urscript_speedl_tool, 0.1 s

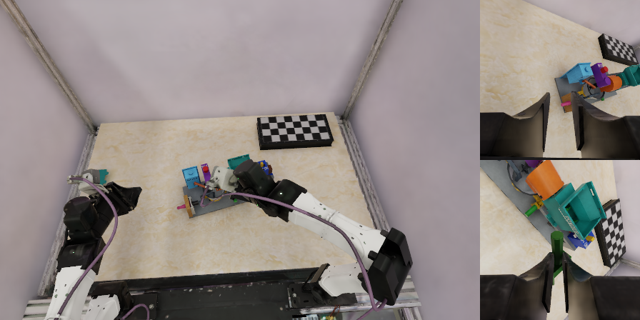R 24 762 424, -37 69 62, 32 -53 78, 14. L -328 750 401, 17 26 95, 88 -48 -2, 32. Camera 983, 0 83 56, 100 0 0

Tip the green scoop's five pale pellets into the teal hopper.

speedl(in_tool([-0.119, -0.082, 0.025, -0.11, -0.33, -0.10]), a=5) # right
rq_move(255) # right
speedl(in_tool([0.000, 0.000, 0.000, 0.00, 0.00, 0.00]), a=5) # left
rq_move(163) # left
